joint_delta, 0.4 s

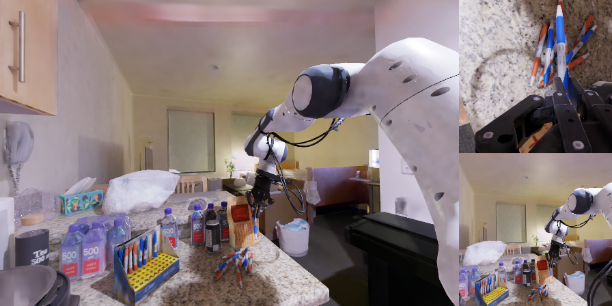R joints -27 29 -9 -91 26 100 -3, 551 -263 162, -3 48 -88, 65 68 34, 12. Camera 113 326 417, 70 -71 1, -71 -70 -2

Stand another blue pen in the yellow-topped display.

R515372544330561668323489
